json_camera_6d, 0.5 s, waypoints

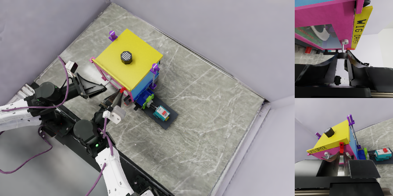R -110 -19 643, 58 -79 19, 74 61 28, 13. L -190 -47 672, 89 -42 17, 11 -16 -98, 34. Camera 883, 0 -25 -97
{"right": {"position": [-0.110, -0.019, 0.643], "rotation": [0.340, 0.019, -0.940, 0.742, 0.608, 0.281], "gripper": 0.013}, "left": {"position": [-0.190, -0.047, 0.672], "rotation": [-0.442, -0.891, 0.100, 0.108, -0.163, -0.981], "gripper": 0.034}}

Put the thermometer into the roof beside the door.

{"right": {"position": [-0.102, -0.013, 0.643], "rotation": [0.000, -0.244, -0.970, 0.817, 0.560, -0.141], "gripper": 0.000}, "left": {"position": [-0.190, -0.056, 0.666], "rotation": [-0.473, -0.877, 0.089, 0.102, -0.155, -0.983], "gripper": 0.020}}
